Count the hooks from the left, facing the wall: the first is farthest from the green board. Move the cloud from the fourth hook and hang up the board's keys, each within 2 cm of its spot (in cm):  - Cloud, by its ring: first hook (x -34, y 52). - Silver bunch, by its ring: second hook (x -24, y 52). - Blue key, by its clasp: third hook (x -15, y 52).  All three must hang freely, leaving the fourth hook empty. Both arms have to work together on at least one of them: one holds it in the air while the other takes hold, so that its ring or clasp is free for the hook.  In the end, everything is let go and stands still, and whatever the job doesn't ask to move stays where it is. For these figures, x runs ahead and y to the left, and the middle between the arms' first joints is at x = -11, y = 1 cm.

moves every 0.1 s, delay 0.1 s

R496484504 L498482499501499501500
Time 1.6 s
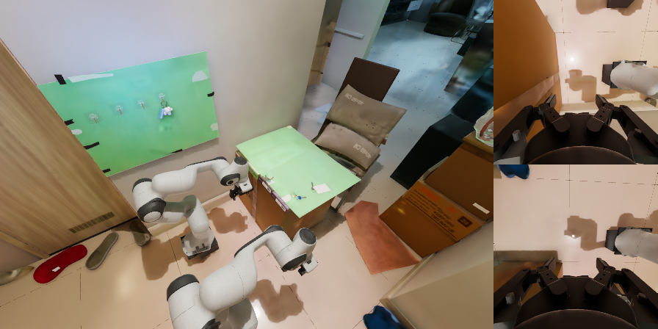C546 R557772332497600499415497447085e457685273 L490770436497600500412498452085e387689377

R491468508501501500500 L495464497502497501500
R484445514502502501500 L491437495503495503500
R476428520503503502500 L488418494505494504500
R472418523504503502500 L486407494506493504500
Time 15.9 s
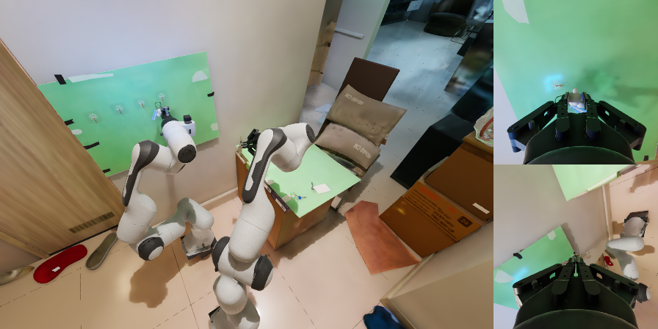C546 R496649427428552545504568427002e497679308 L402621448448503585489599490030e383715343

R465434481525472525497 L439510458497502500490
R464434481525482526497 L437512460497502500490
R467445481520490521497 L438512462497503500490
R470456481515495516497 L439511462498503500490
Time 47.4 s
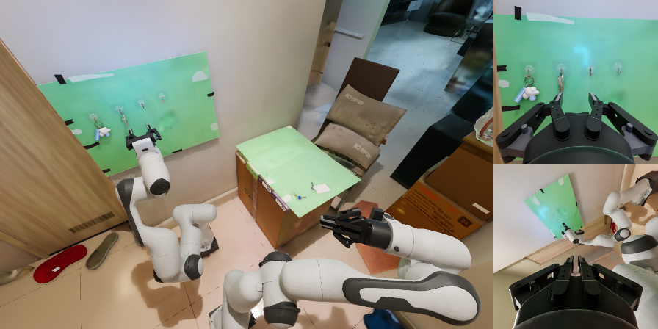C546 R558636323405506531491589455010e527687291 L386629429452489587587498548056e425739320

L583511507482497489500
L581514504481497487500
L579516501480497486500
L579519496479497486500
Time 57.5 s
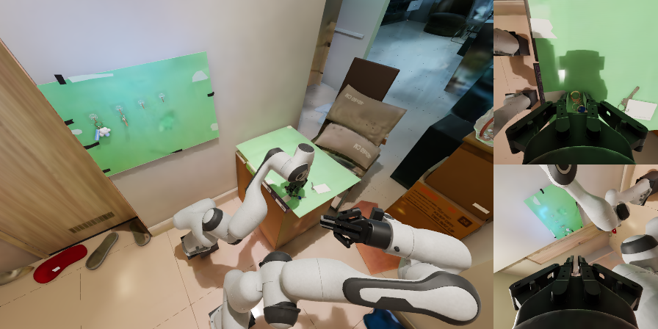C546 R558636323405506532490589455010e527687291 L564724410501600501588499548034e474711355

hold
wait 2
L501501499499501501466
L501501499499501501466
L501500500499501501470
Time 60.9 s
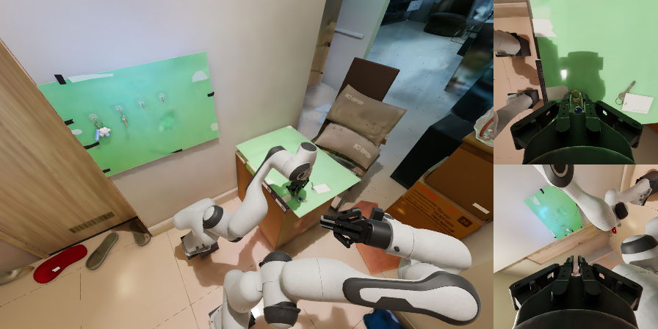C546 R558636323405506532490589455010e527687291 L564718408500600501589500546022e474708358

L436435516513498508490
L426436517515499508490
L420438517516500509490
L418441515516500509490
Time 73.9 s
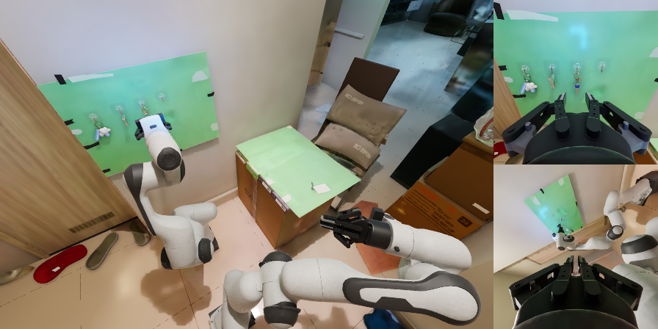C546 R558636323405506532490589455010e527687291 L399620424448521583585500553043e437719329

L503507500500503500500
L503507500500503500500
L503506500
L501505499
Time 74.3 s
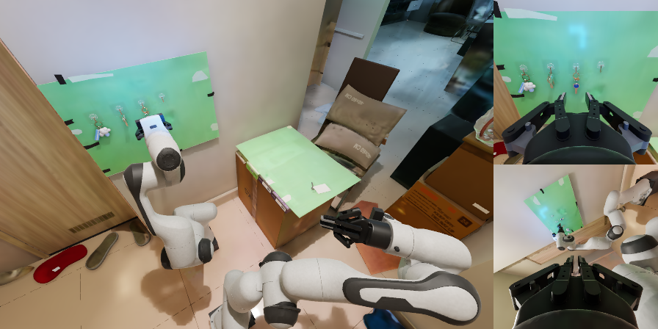C546 R558636323405506532490589455010e527687291 L399620425449521584586499552043e437719328

L500504499
L499502499
L498500500
L498499500
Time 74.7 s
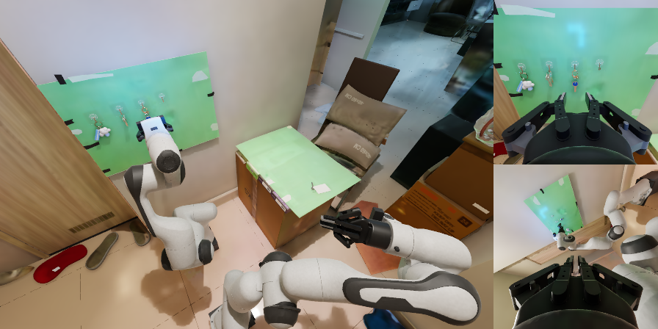C546 R558636323405506532490589455010e527687291 L400622424451522584586500551043e437720328

L498498501
L499497501
L499498501
L500498501
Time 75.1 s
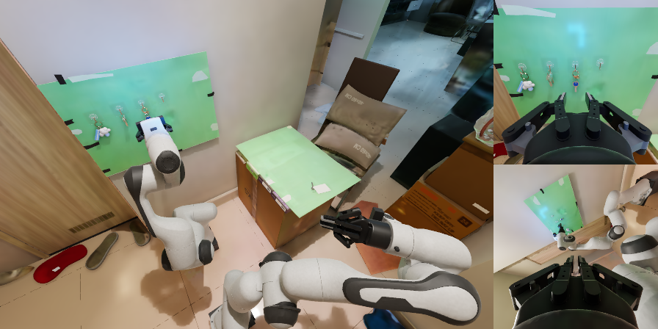C546 R558636323405506532490589455010e527687291 L400622424450521584586500551043e437721328

hold
hold
hold
hold
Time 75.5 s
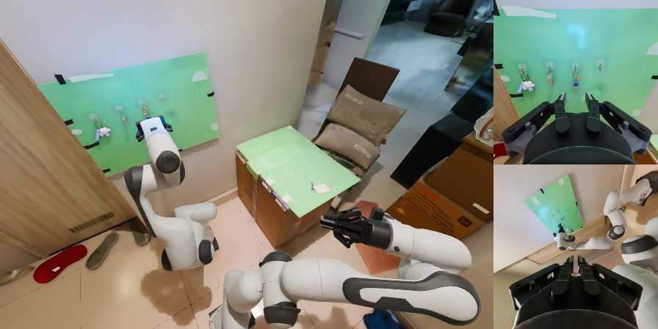C546 R558636323405506532490589455010e527687291 L400622424450521584586500551043e437721328

hold
hold
hold
hold
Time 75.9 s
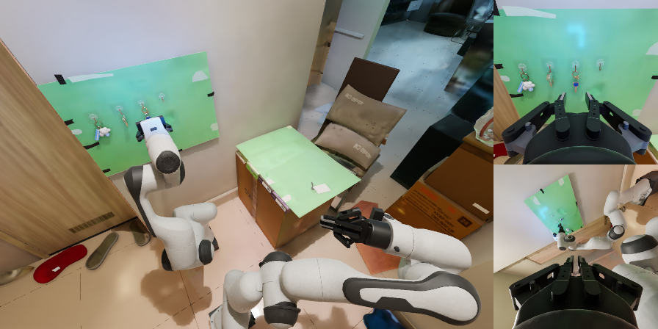C546 R558636323405506532490589455010e527687291 L400622424450521584586500551043e437721328

hold
hold
hold
hold
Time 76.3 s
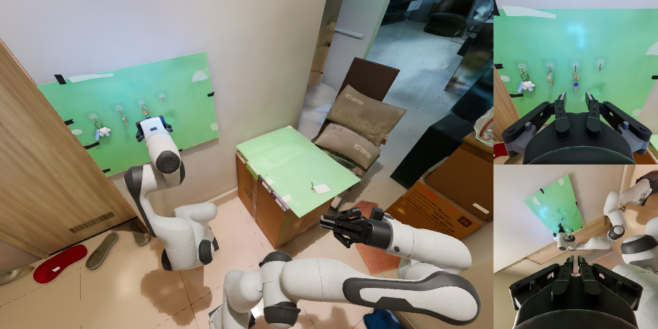C546 R558636323405506532490589455010e527687291 L400622424450521584586500551043e437721328

done
